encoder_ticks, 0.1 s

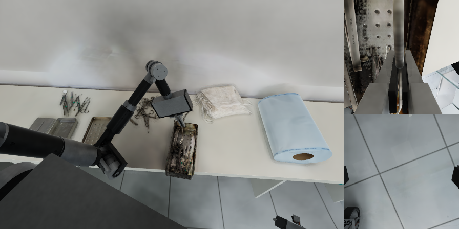R joints 91 -75 -88 -80 17 61 -6, 466 -430 -210, 34 1 -94, 0 -100 -1, 82. L joints -113 -97 111 -103 -30 114 -55, 567 171 118, -1 -46 -89, 31 -85 44, 2. Torso joints 544. Base. Head 25 50. Camera 139 34 723, 58 26 -77, 43 -90 2
3079,1193,1051,1141,2245,2747,1985,82,758,940,3306,877,1708,3341,1421,2,544,0,0,2048,2332,2615

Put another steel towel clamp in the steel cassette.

3079,1193,1051,1141,2245,2747,1985,82,785,913,3298,846,1704,3341,1411,0,544,0,0,2048,2331,2615
